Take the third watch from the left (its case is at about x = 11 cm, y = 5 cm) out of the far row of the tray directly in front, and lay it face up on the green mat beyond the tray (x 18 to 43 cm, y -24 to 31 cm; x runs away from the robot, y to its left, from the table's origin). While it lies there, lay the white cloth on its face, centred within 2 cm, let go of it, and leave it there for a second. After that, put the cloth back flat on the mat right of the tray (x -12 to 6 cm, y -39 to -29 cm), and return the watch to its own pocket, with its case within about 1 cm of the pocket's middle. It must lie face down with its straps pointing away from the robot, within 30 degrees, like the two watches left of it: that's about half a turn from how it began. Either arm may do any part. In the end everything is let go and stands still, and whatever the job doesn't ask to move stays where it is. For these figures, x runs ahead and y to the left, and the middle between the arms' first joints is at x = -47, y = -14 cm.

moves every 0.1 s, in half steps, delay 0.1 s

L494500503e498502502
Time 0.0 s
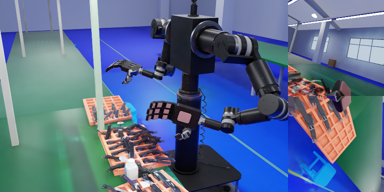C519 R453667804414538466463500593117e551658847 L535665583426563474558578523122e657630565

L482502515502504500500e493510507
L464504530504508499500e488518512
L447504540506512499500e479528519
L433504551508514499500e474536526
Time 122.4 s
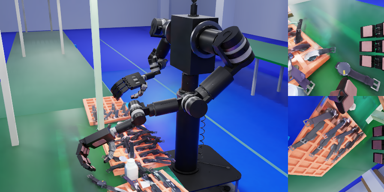C519 R466687762490580440401489503089e535649875 L443708571485596525566491575061e559640614

R500510488502494498492
R504518483504488497492 Le498496510
R503520481508486497500 Le498496510
R503518481508486499500
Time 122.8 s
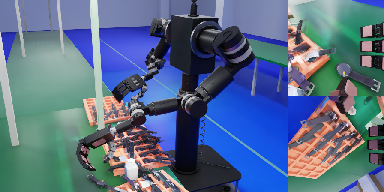C519 R467690759496582442400492495081e529648875 L443708571485596525566491575061e559640615

R502514484504488499500
R502516484504488497495
R502520484506488497495
R500518486506490499500
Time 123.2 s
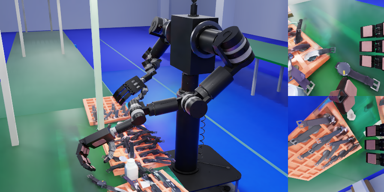C519 R467694755503584445401494485076e520647875 L443707571485596525566491575061e559640615

R502516486506490499500
R502516486504490497500
R500514488504492497500e487500494
R499510492504494499500e497502494
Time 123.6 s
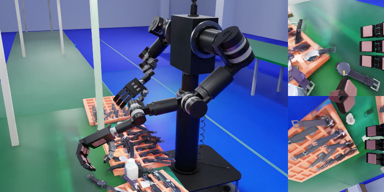C519 R468697753507586449403495478076e514647874 L443708571485596525566491575061e559640615

R501510492502496498495
R503510491502494498495
R503510491502494500500
R499510494502496500500
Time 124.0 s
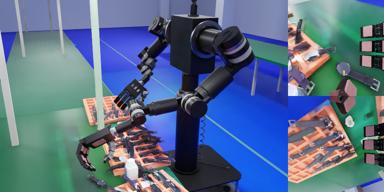C519 R468700751510586451403497474070e512647873 L443708571485596525566491575061e559640615

R501508494502496500500
R501506494502496500500
R501506494502496498500
R499506494502496500500
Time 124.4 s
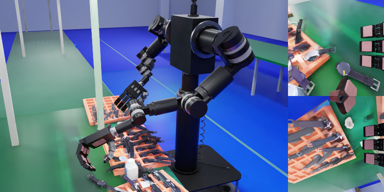C519 R469701750513587452404498471070e509646872 L443708571485596525566491575061e559640615

R499506496502496500500e506504497
R501504496e510504497
R502506498500498498500
R499504496
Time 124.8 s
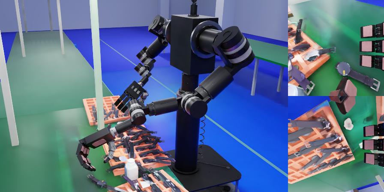C519 R469702749514587453405499469070e508646872 L443708571485596525566491575061e559640615

R500504498502498500500
R502504498
R499502496e506504497
R499502496502498500500
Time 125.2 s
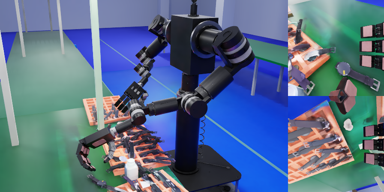C519 R468703748514588454405499468070e507646871 L443708571485596525566491575061e559640615

R502504498
R500504498500498500500
R502504498500498500500
R500504498502498500500
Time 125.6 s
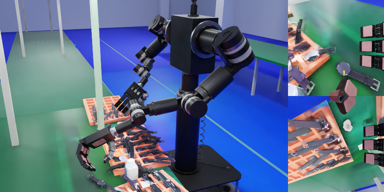C519 R469704748515588455406499466070e507646870 L443708571485596525566491575061e559640615

R499504496
Re510504499
Re512504500
hold
